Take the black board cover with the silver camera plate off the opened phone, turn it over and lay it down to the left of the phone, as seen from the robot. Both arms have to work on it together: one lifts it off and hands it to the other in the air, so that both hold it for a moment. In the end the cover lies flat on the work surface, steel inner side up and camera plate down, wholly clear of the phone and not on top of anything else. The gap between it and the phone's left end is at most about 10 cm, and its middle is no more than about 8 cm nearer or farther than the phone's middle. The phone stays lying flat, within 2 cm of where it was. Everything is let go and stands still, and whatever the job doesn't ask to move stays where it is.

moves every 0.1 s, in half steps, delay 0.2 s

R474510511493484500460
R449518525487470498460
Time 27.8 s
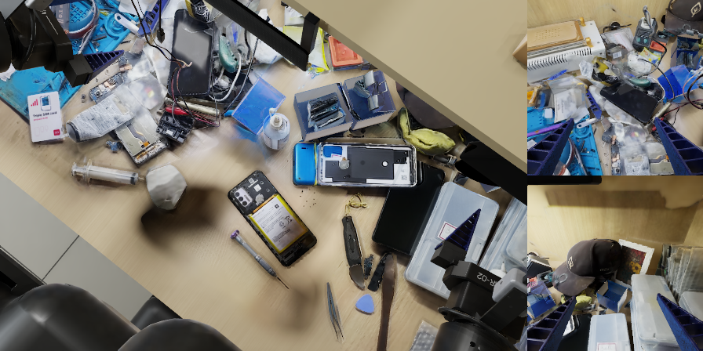C580 R585692269547523585588498452104e525686151 L442698345569558543553499415104e375668255

R441520530485464498460
R438522529484464501460
R440524528483464499468
R438524529485464498484
R436526526483466499500
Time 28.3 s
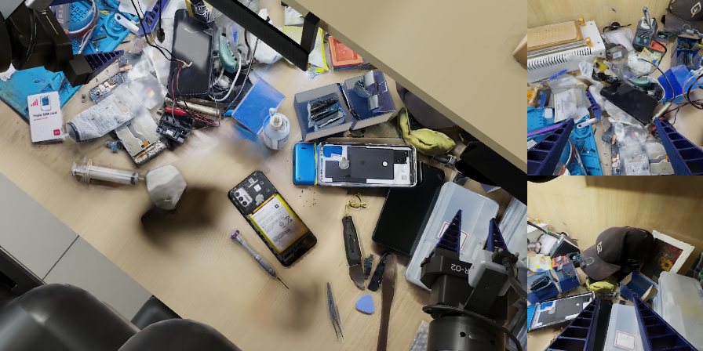C580 R572696275523534591597495477038e540681148 L442698345569558543553499415104e375668255

R435526524482466497500
R458516516489478497500
R458516516489480497500
R442526517485476498500
R453518515487480498500
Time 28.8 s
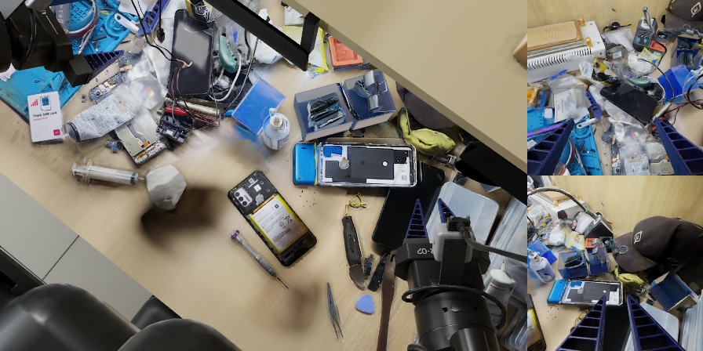C580 R556703280498547588600492506028e556675155 L442698345569558543553499415104e375668255

R454522512486480497500
R443528514483476496500
R445524513486480497500
R444524512486482497500
R436528511483480496500
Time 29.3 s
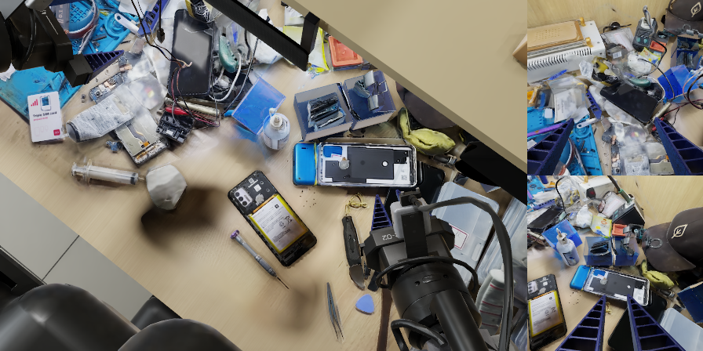C580 R543709284483558580596492526028e562674166 L442698345569558543553499415104e375668255

R435526512483480496500
R438528510482482494500
R434532508482482494500
R433532509482484494500
R457520506488490496500
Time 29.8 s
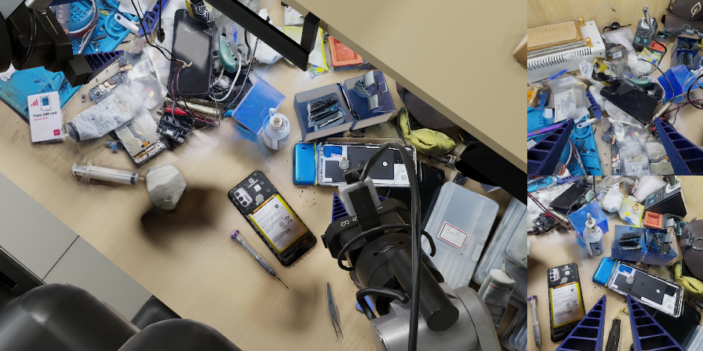C580 R528716286474569567591494541028e562675178 L442698345569558543553499415104e375668255

R457520503488490496500
R447530502484490493500
R431534503483488492500
R456522501490492495500
R456522501488492496500
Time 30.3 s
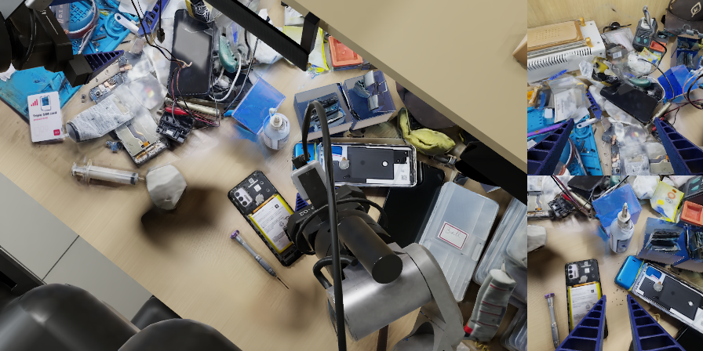C580 R515723287472579555586496550028e558677192 L442698345569558543553499415104e375668255

R448530500483492492500
R434532501483490492500
R458524500490494495500
R467520500491496494500
R468520498490496495500
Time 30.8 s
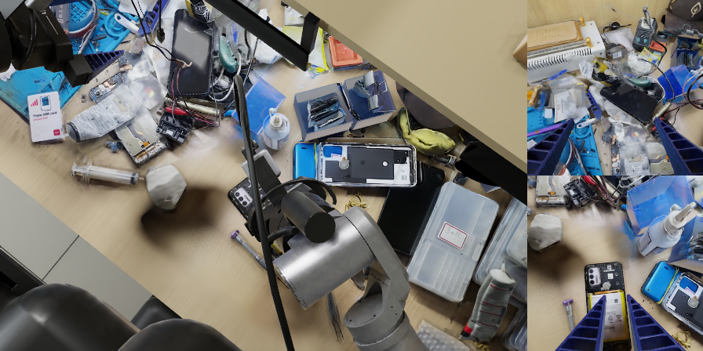C580 R500730287473587542582498557028e550677205 L442698345569558543553499415104e375668255

R467516500491494496500e487486536
R478514499492496495500e497484530
R479510501495496496500
R481508500
R487508498496498498500
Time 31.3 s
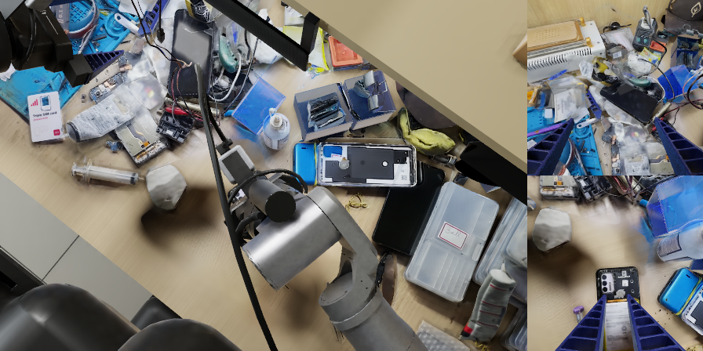C580 R494734287475590535580499560028e546676212 L442698345569558543553499415104e375668255

R488508500e501484521
R486508500496498498500e503482524
R490508499495496496500
R491504501
hold
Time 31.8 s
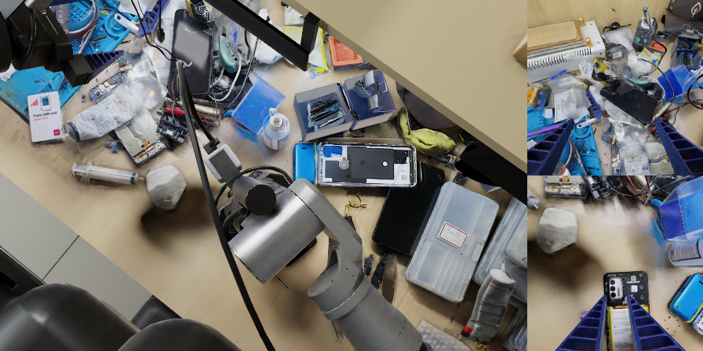C580 R490736286476592531579500561028e545674216 L442698345569558543553499415104e375668255

hold
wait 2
R498512504
R497522507500498500500
R497524507
R499520506500498500500
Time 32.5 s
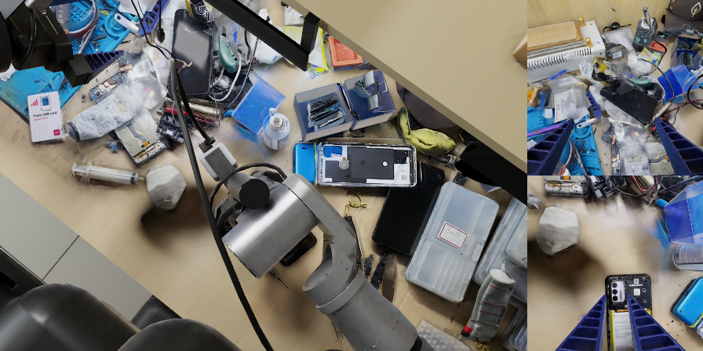C580 R490738287476592530578500562028e544673218 L442698345569558543553499415104e375668255

R498518504e508488509
R498512501e514484510
R506510501
R503512501
R503510501
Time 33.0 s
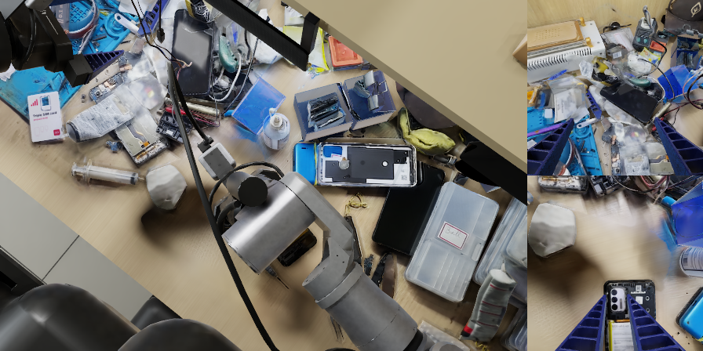C580 R489742288475592530578500563028e544672219 L442698345569558543553499415104e375668255

R502510499
R499510498e509490506
R499508498e509490506
R504502502
hold
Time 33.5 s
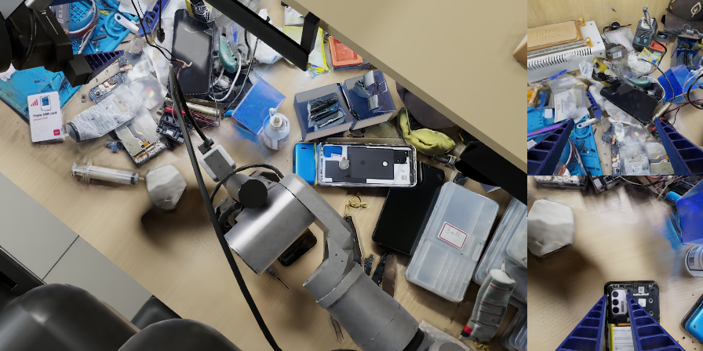C580 R489744288475592530578500563028e545671219 L442698345569558543553499415104e375668255

hold
hold
R501500502500498500483
R504500502500498500483
R503500501500500500490
R503500501500500500494
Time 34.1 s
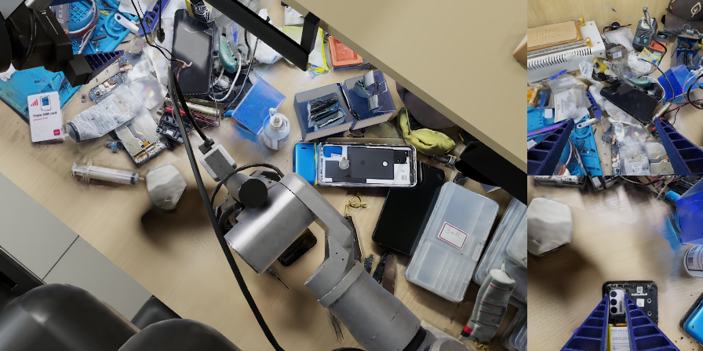C580 R489744288475592530577500564017e545671220 L442698345569558543553499415104e375668255

R501500502500500500494
R501498502500500500494
R501498502500500500504
R500500500
hold
R500496500 L500498488499502498479
R500492500 L501496476497506495479
R500488500 L500496469495506496488
R500488500 L498496471495504496500
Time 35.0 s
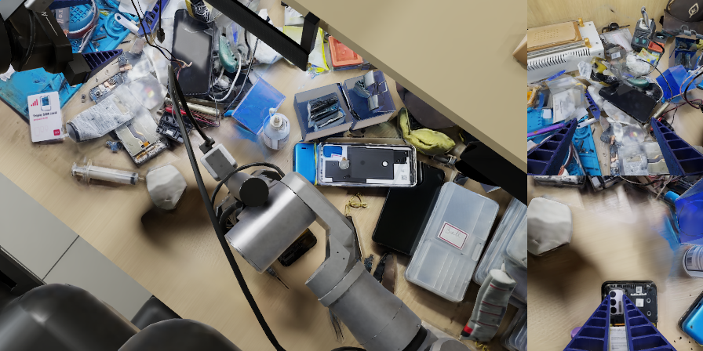C580 R489743288475592530577500564017e546670220 L442698343571557541551498414084e375668253

R500490500 L500496469497506495500
R500490500e512484509 L500496469497506495500
R498492501e514482510 L500498481
R501490497504500502500 L500498481498504497500
R499486491505502508500 L500496474495506496500
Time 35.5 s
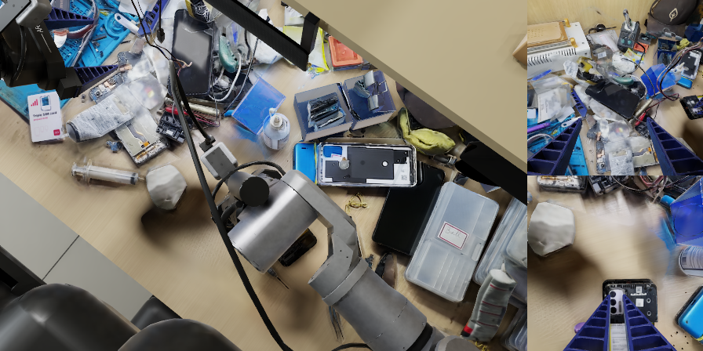C580 R490741288475592530577501563017e547669220 L442697337575556536548493412083e374668250

R500484488505502511500 L499496472495506496500
R497482492506502513500 L501496471497506495500
R497484492506502513500 L500496469497506495500
R498484489505502511500 L500496469495506496500
R497488492503500508500 L500496481
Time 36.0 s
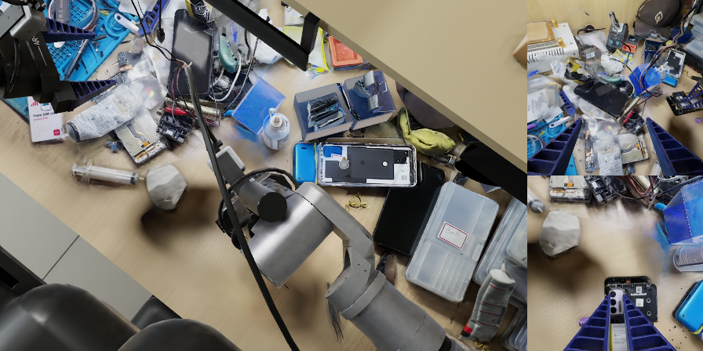C580 R490737287468588535578504562017e553668216 L443696329579553530542488410083e374668247

R497488492504502510500 L503496482498504497500
R499486491505502511500 L505496474497506495500
R500484488505502511500e520498476 L505496471495506496500
R496482490505502511500 L505496471495506496500
R498482489505502511500 L505496471496508493500
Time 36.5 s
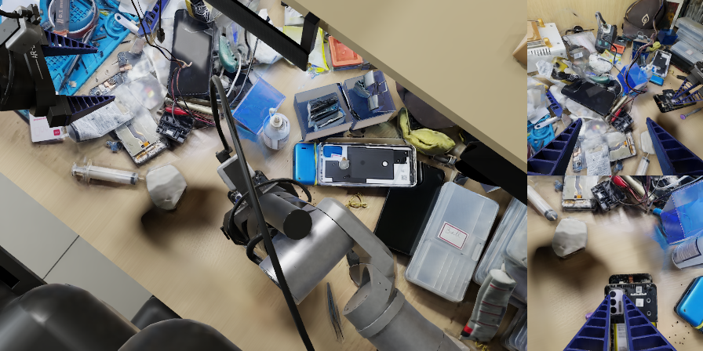C580 R490733285462584538579508561017e557669211 L444695324582552525538484409083e374668245

R498484489505502511500 L505496471496508493500e511512491
R499490494503502508500 L501498483e510512494
R497488492504502510500 L507494484498504497500
R499482491505502511500 L510494478495506496500
R500482488505502511500 L511494472494508494500
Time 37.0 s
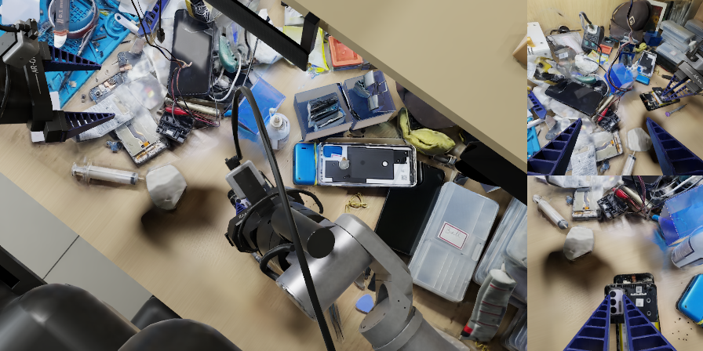C580 R490729283455579542579512560017e561669204 L445694317585549518531479407083e375669242

R498482489506502513500 L511498472494508494500
R500482488506502513500 L511498472496508493500e514516492
R501484490505502511500 L509498473496506493500e516516492
R499482491505502511500 L512494478496506493500
R499482491506502513500 L513494475496508493500
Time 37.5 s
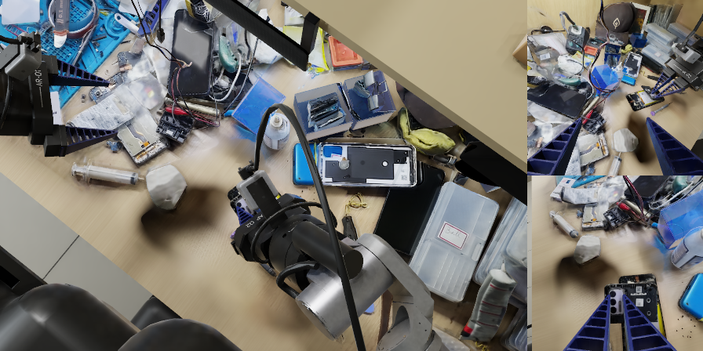C580 R491725281449572546578517560017e564669198 L448693311589545511525474407083e376670241

R500480488506502513500 L516496473496508493500
R500480488506502513500 L516496473494508494500
R498480489506502513500 L515496472494508494500
R500486493504502510500 L512498478495506496500e518518498
R501486490504502510500 L513498480497506495500e519520500
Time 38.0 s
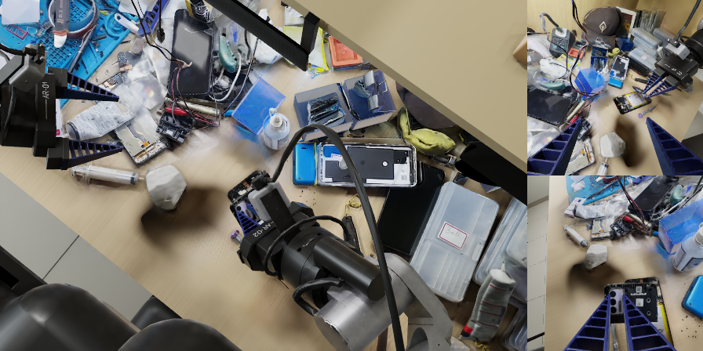C580 R491720279442563551577523560017e567669190 L451692304591540502516468407083e378672240

R501480490506502513500 L516494481497508492500
R500480488506502513500 L517494475496510493500
R501480490506504513500 L519496474494508494500
R500480488506504513500 L519496474493508493500
R501486490504502510500 L514496482496506493500
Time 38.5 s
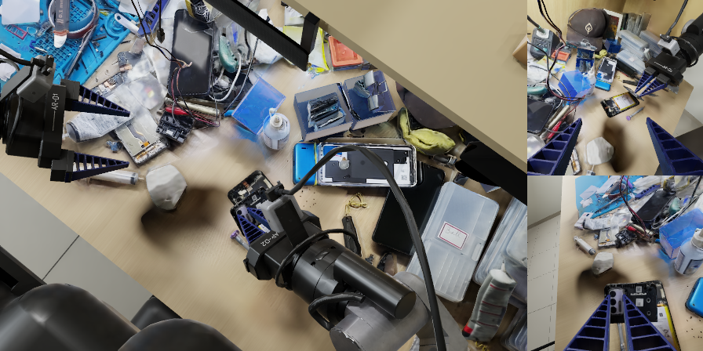C580 R491715276437555555576528559017e569668183 L455691298593536495509464407083e381675240

R500486493504502510500 L514498484497506495500
R502482492505502511500 L518496479494508494500
R502480487506502513500 L520496476493510493500
R501480490506502513500 L520496476495508492500
R501480490506502513500 L521496477496508493500
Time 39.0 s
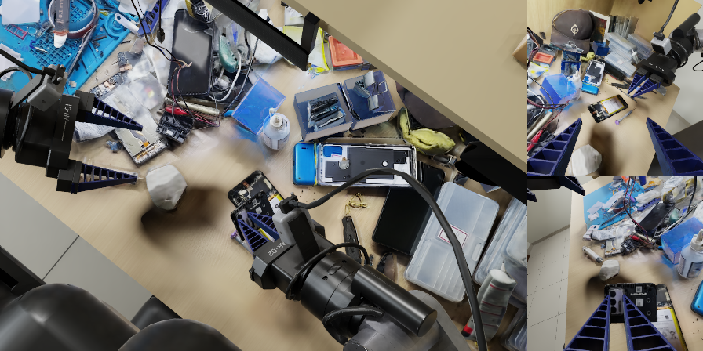C580 R492710274433546558574532560017e570667177 L459690293594531487501459409083e382676240

R502488492504502510500e495504477 L515498483497506495500
R502488492504504510500e494506475 L515496483497506495500
R499482491505504511500 L519496481494508494500
R501480490506502513500 L521496477493510493500
R503480489506502513500 L521496477493510493500
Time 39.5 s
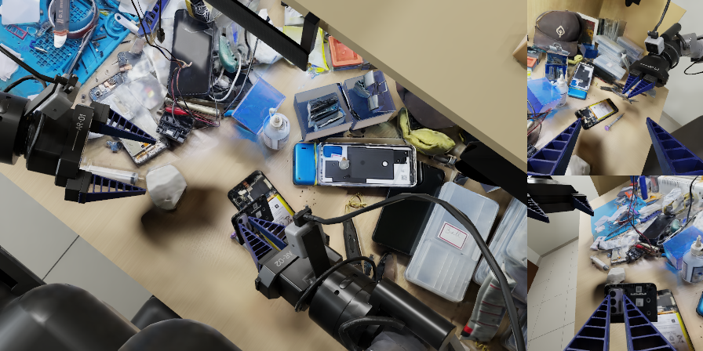C580 R492706272430536562571536560017e569667171 L463690288595525481493456410083e384677241

R505482490506504513500 L521496477496508493500
R502488492504502510500 L517498485497506495500
R500488493502502511500 L517498485497506495500
R502482492505502511500 L520496483496508493500
R503482489506504513500 L524496478495510492500e503502508
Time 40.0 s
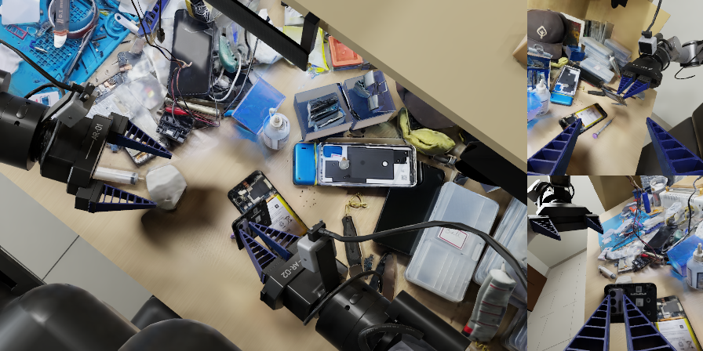C580 R493701270428526564568540561017e567668165 L468689284594520474486453413083e386679242

R503482489504504514500 L524496478495508492500e503502508
R500480488504502514500 L522498479494508494500
R501486494504502510500 L515498486495506496500
R501488494504502510500e466522476 L518496487497506495500
R501484490505502511500e457528473 L520496483494508494500
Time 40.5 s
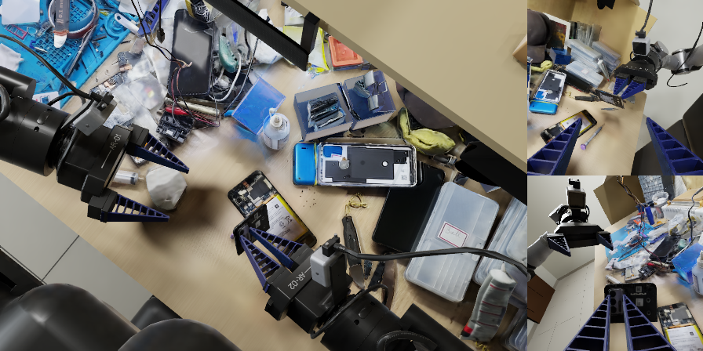C580 R493697268427516566565544562017e563670159 L472689279593514467477451416083e387680243

R504482491506504513500 L523496481493510493500
R504480491504504514500 L523498481493508493500
R504480491504504514500 L525498480496508493500
R502486492504502510500e452524480 L518498487497506495500
R502488492504502510500e444530483 L518498487497506495500
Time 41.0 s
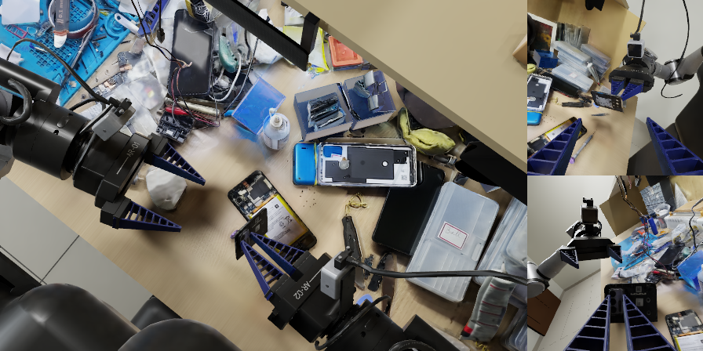C580 R494691265427504568561548563017e554675153 L478688274591507460469448421083e391683245

R505482492506504513500 L520498483496508493500
R505482492506504513500 L523498481496508493500
R502484492505502511500 L521498485494508494500
R502486492504502510500e445522492 L519498486495506496500e505502511
R503488493504502510500e437524494 L518498487497506495500e502502511
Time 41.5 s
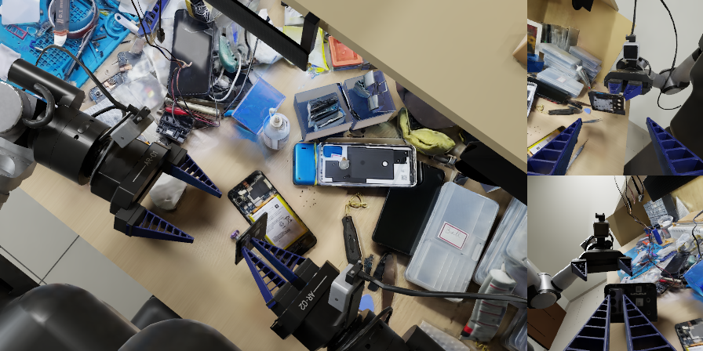C580 R494687263428494569558551564017e544680150 L483687271589501454461447425083e394685246

R505490497503504508500 L511498488498506497500
R502492496501502506500 L511498491498504497500
R500490496503502508500e460512499 L511498491498504497500
R501490494503502508500e449516501 L511498491498504497500
R504492495501502506500 L511498491498504497500
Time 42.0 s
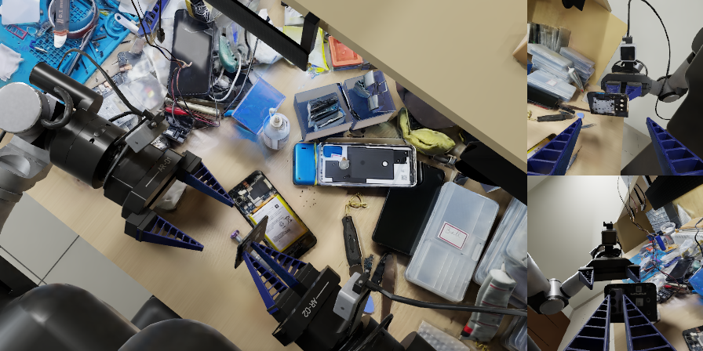C580 R494684262429488570555552565017e535683148 L486687268587497451457446428083e395685248

R502494496500502504500 L510498494498504497500
R501494497500502504500e467510504 L510500494
R501492497503500505500e458512508 L509500492498504497500
R502490496503502505500 L509500492
R502494496500502504500 L507498493498504497500
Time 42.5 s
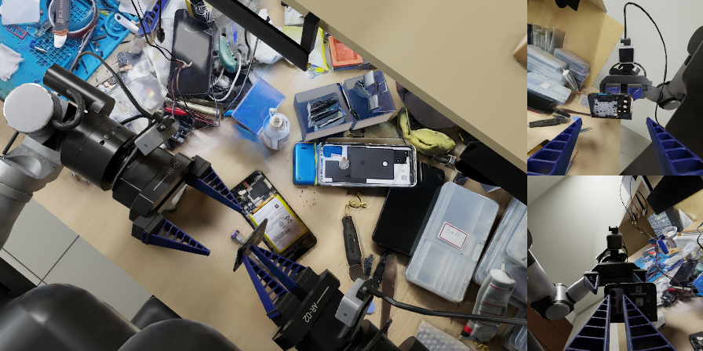C580 R494683261430484570553554565017e528685149 L488687266585494448454446430083e397686248

R500492496501502506500 L507498493
R501492497503500505500e469506507 L510498494496502498500
R501494497502500503500e468508508 L510498494496504498500
R503494498500502504500 L508498495e499500510
R501494494501502506500 L507498493499502498500e498498508
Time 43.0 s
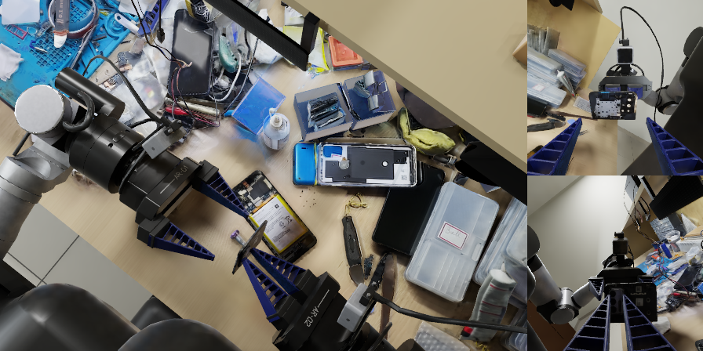C580 R495681260432480570552554566017e522686150 L491687265584491446451445432083e399687249

R501494497 L506500494
L502500496
hold
hold
hold
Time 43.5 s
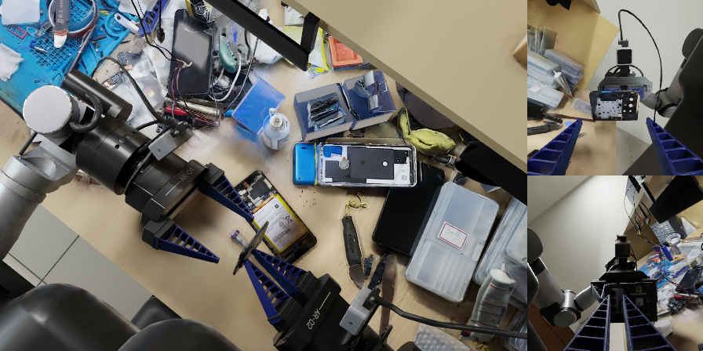C580 R495680259433477570551555566017e520687150 L492686264583490445450446433083e399687250

L505500497
L508498495499500498500
L510498494
L508500495
L508500495
L508498495
L508498495
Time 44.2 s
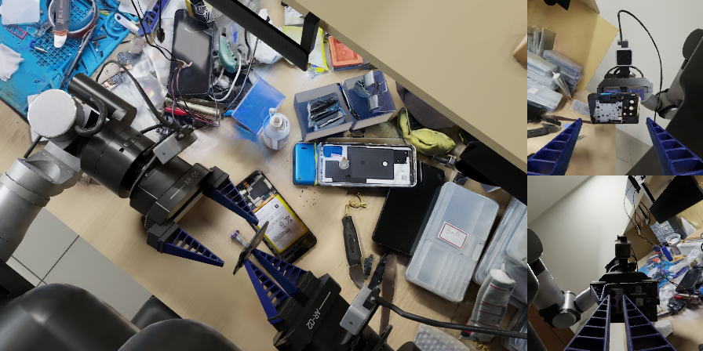C580 R495680259433477570551555566017e520687150 L493686262583490445449446433083e400688249

L508498495
L508498495
L508498495
L510500494499500498500
L510500494
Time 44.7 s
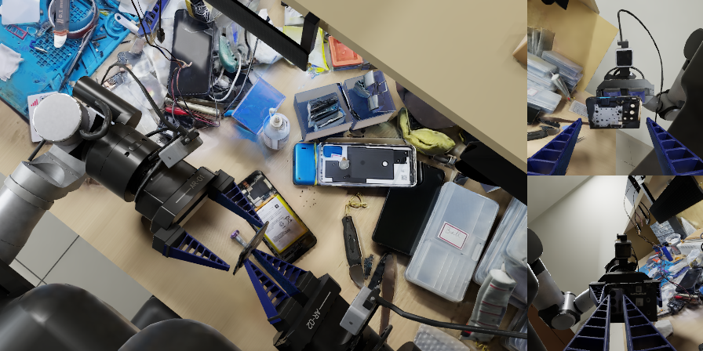C580 R495680259433477570551555566017e520687150 L495686261583490445449446433083e401688248

L505500497
hold
hold
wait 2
L503500501500500500478
L501500502500500500478
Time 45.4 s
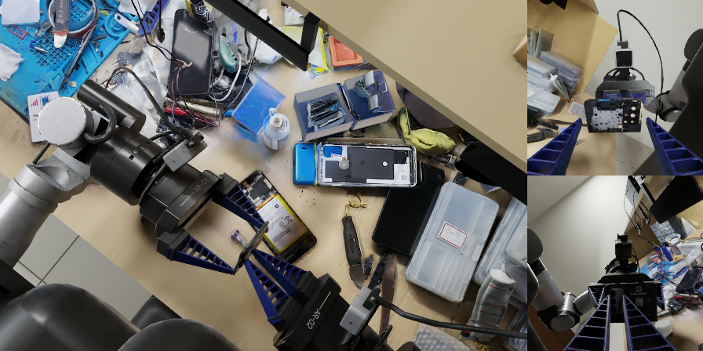C580 R495680259433477570551555566017e520687150 L496686260583489445449446433083e401688248

L500500500500500500488
L500500500500500500495
L500500500500500500495
L500500500500500500495
L500500500500500500505
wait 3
R499500498500500500515
R499500498500500500515
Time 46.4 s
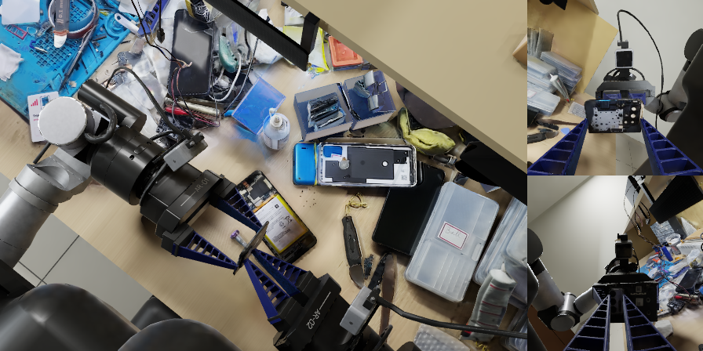C580 R495680259433477570551555566017e520687150 L497686260583489445449446433067e401688248

R500500500500500500510
hold
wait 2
R507502493 L498500501
R515504483 L497500502
R522510479 L495500503
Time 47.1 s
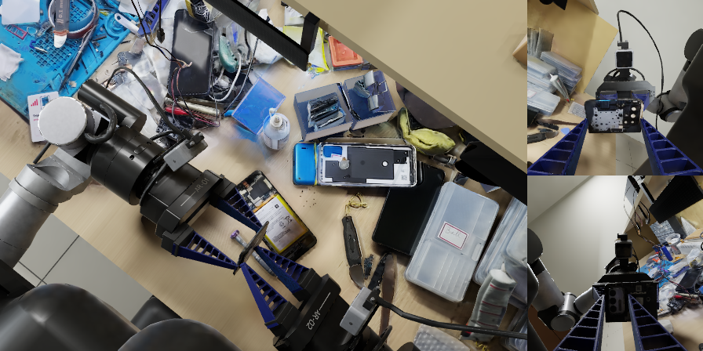C580 R495680259433477570550555566031e520687150 L497686260583489445449446433067e401688248

R522512479 L493500504
R522510479e486500497 L493502504
R515508483e480502503 L495502503
R517508485 L493506504507502503500
R519510481 L492512505510504505500
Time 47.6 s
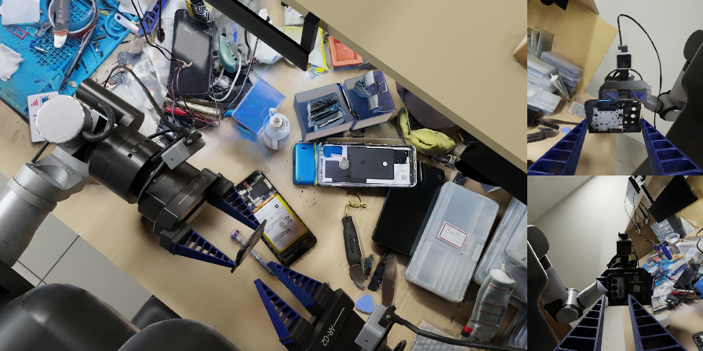C580 R500681254433477570550555567031e520686148 L496686261583489446449446433067e401688248

R522510479 L492516505513504506500
R522510479 L493516504513504506500
R522510479e489502502 L493514504512506509500
R517510485e483504506 L493510504510504505500
R518508487 L493510504510504505500
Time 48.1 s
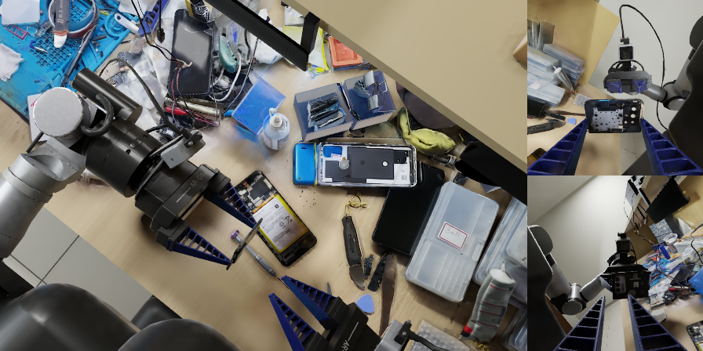C580 R504683249432477570550555567031e519685146 L494689262582498442449449431067e400687251

R519508481 L492514503511506507500
R521510477 L492514505511506507500
R521510477 L492516505513506506500
R521510480e493502504 L493516504514506508500
R517508485e490504506 L494510501510504505500
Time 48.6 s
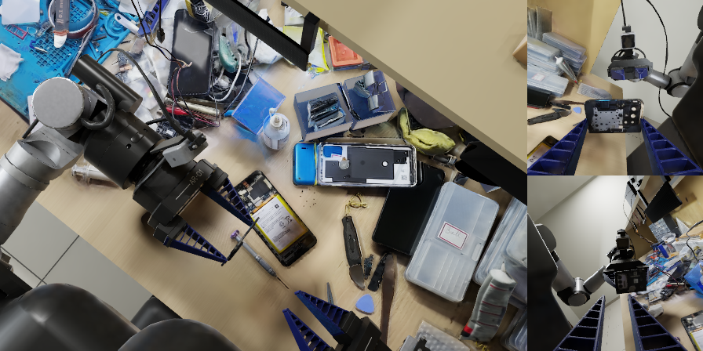C580 R509684245433477570550555567031e518685146 L493693263579508439449453428067e399686256

R518506487 L494510501509504506500
R519508481 L492516503511506507500
R522510479 L492516503511506507500
R522508479 L492514503511506507500
R521508480 L490514504513506506500
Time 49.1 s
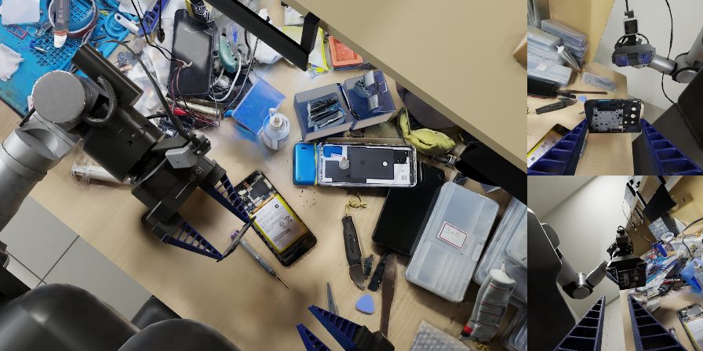C580 R514686239433477570550555566031e519685146 L491697264576519437449457425067e397685260

R517506485 L494512501510504505500
R510504494 L490518504514506508500
R503502498 L488524507519508512500
L488526507522510512500e486480535
L492514503511508507500e488484526
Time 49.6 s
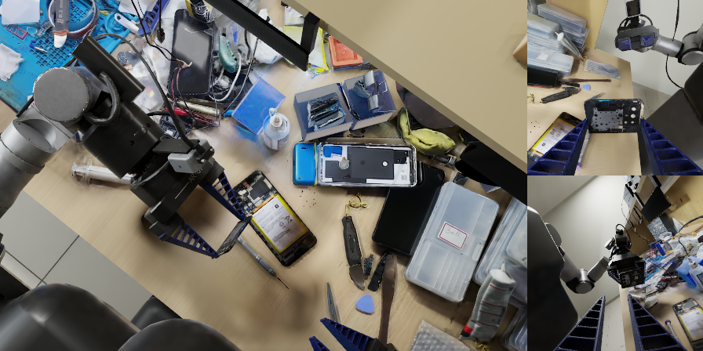C580 R517687236433477571551555566031e520684145 L489701265571532437448463423067e396683263

L492516505512508509500
Re494504506 L488522507518508510500
Re494504506 L486526508522510512500
L492516503512506509500
L493514504514506508500
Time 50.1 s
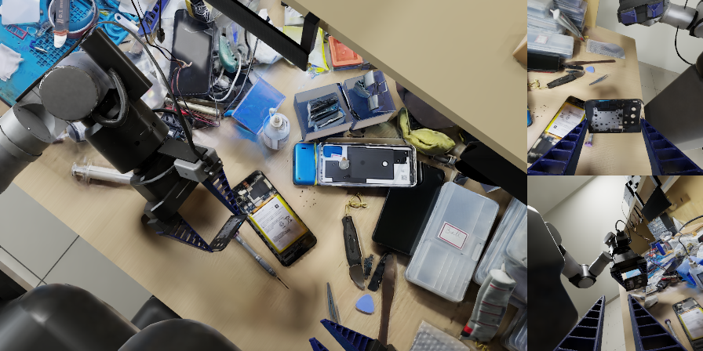C580 R517687236433477570551555566031e520684145 L486707267563548439446470421067e394680270

L489522509518508510500e490480530
L487524510522510512500e490476537
L493516507512506509500
L494514506511506507500
L490522511518508510500
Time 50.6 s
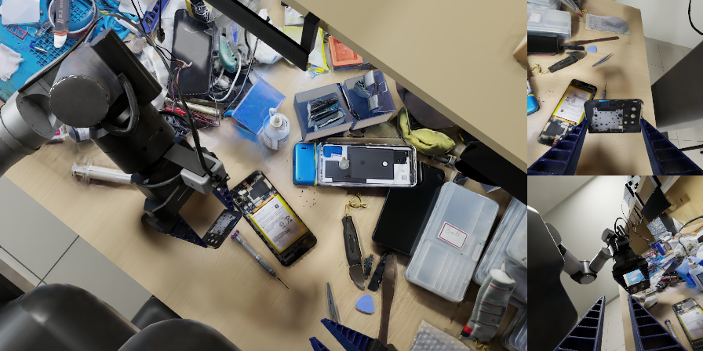C580 R517687236433477571551555566031e520684145 L484711269556560442444475421067e393677275

L487526510522510512500
L493514504512506509500e496482524
L494514506511506507500e498480527
L490522511516510511500
L490524514520510513500
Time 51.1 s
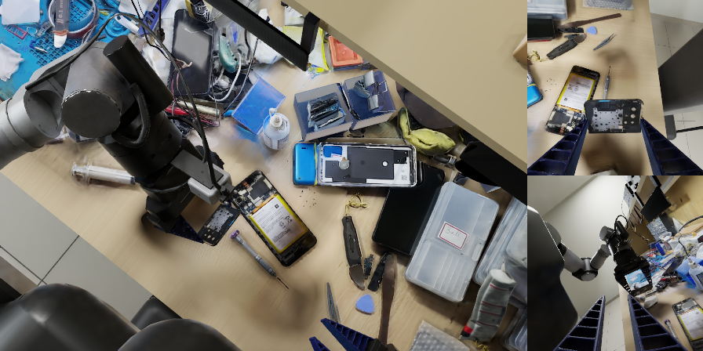C580 R517687236433477571551555566031e520685145 L482716272547572449441482421067e394674280

L493514507514506508500
L493514507513506506500
L491522512516508511500e507484526
L491524515520510513500e511480533
L495516510514508508500
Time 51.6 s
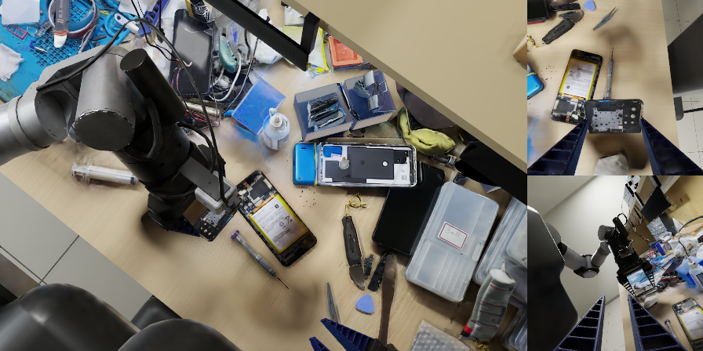C580 R517687236433477571551555566031e520685145 L480722275536583458438488423067e395672284

L495514510511506507500
L492520517516508511500
L492522517519510512500
L495516510514508508500e511486521
L496516512512506509500e512484523
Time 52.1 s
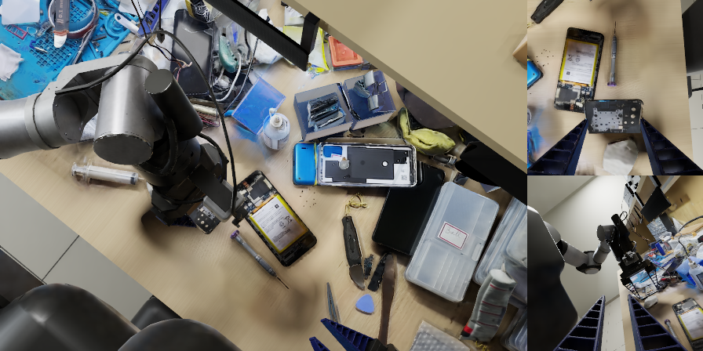C580 R517687236433477571551555566031e520685145 L478727279526591469433494426067e399669289

L494520520516506511500
L495522522516508511500
L496518517515508509500
L497518518514506508500
L498518520512506509500e518486522
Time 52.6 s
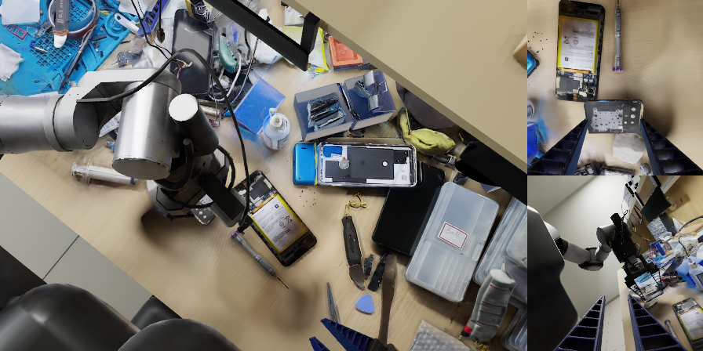C580 R517687236433477571551555566031e520685145 L477732284517597480430498429067e403668293

L498518523514506510500e522484524
L498518527515508509500
L496514517511506507500
L498512515510504505500
L500514519511504507500e519488516
